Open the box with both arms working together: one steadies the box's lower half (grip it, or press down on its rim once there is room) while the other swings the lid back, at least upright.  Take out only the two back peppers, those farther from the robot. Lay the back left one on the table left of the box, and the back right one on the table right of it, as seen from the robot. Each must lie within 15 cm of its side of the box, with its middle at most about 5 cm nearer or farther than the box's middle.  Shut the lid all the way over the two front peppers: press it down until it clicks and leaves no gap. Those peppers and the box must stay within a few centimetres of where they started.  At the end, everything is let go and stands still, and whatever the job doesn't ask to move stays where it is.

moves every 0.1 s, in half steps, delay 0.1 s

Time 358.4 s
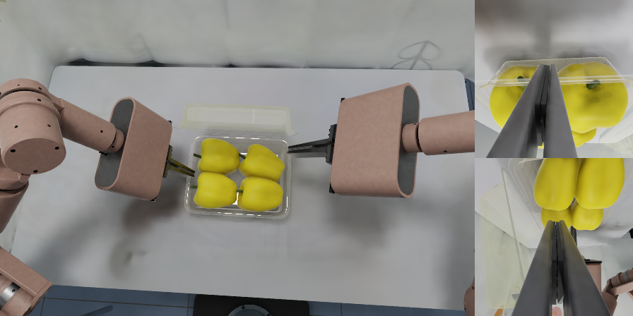C574 R520637293431571514480500402000e584626232 L470662290543590494514500599000e398622248

R496500500
R496500500
R494500500
R494500500
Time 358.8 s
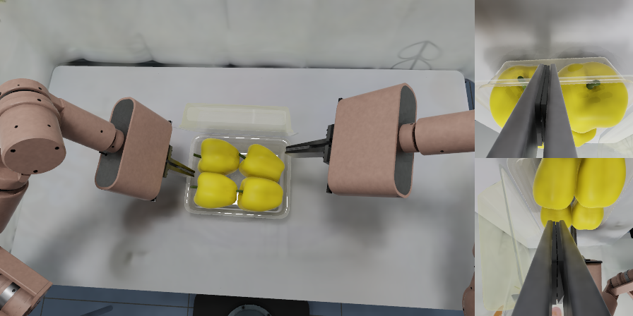C574 R519637293431571514480500402000e584626232 L470662290543590494514500599000e398622248

hold
hold
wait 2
R501496512500502500500 L500502500
R503492524500506500500
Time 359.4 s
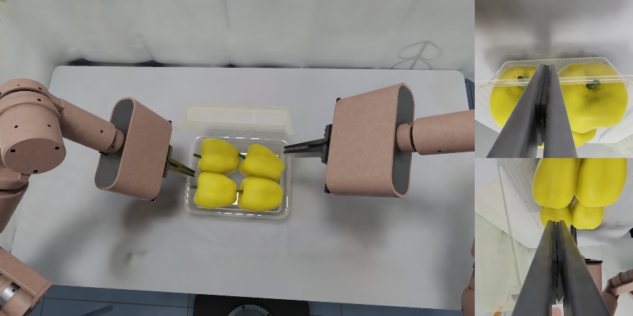C574 R518637294431571514480500402000e583626232 L470662290543590494514500599000e398622248

R503494518
R501494518502506500500
R501490524500508500500
R501492516
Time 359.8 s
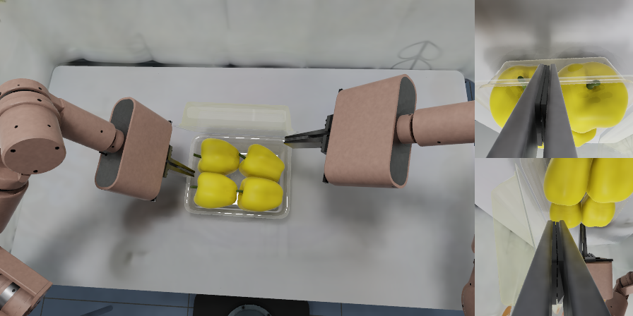C574 R519635299432572517475500403000e583624234 L470662290543590494514500599000e398622248

R501492518500506502500
R501492524500508500500
R501494518500506500500
R501492518502506500500
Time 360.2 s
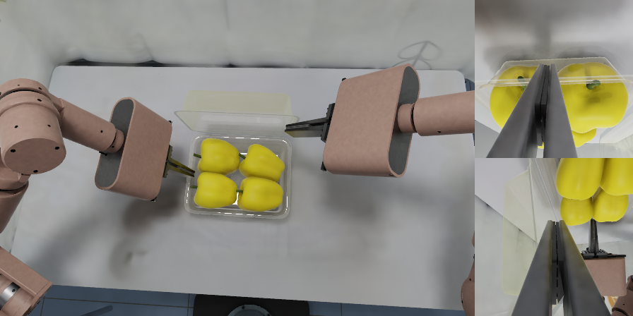C574 R519634302433571520471500404000e582623236 L470662290543590494514500599000e398622248

R503490524500508500500
R503492518
R501492518500506500500
R501492524500508500500
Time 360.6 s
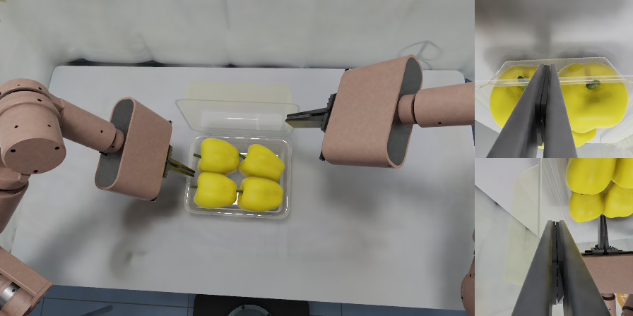C574 R519632306434571523467500406000e582621237 L470662290543590494514500599000e398622248

R501494516
R501492516502504500500
R501490524500506500500
R501492518
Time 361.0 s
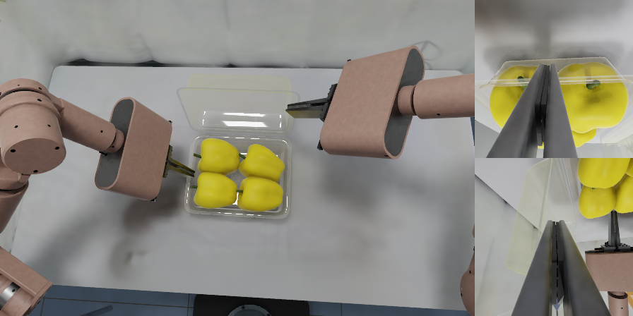C574 R520631311435571527462500408000e581620238 L470662290543590494514500599000e398622248

R503492516
R503494520
R501492520
R501492518
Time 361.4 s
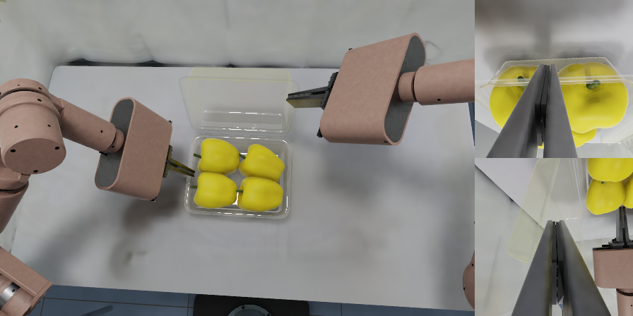C574 R520629315435571527461499408000e581617241 L470662290543590494514500599000e398622248

R503494518
R503494516
R501494514
R500496508
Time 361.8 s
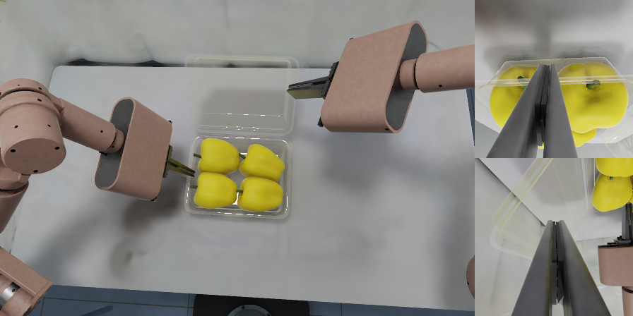C574 R520628318435571527461499408000e581614243 L470662290543590494514500599000e398622248

R500494504
R500492500
R502490500
R500490500
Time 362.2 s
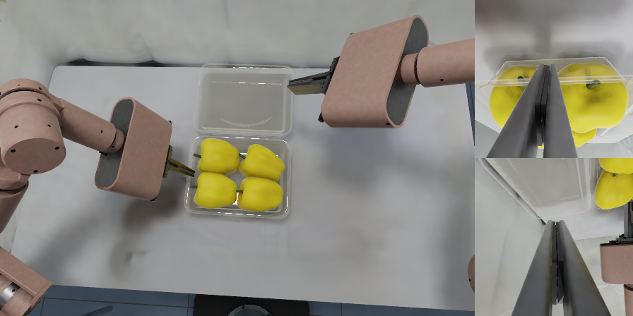C574 R520627319435571527461500408000e581613244 L470662290543590494514500599000e398622248

R500492500
R500492500
R500494500
R500494500500502500540
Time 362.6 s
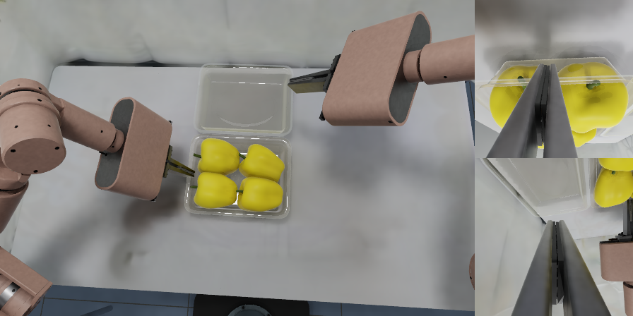C574 R520625319435571527461500408000e581612244 L470662290543590494514500599000e398622248

R500494500500502500540
R500494500502500500540e510498501
R500494500500500500540e512498503
R502496500500500500527
